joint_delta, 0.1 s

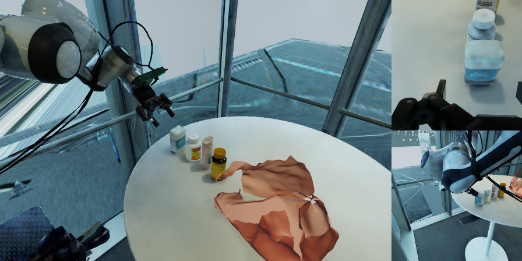R joints 26 61 11 -61 -54 90 -46, 668 211 103, 11 -75 -65, -99 -11 -3, 87. Camera 162 -391 544, 64 56 -53, 67 -75 0

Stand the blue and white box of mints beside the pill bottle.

R513470503516512449460499
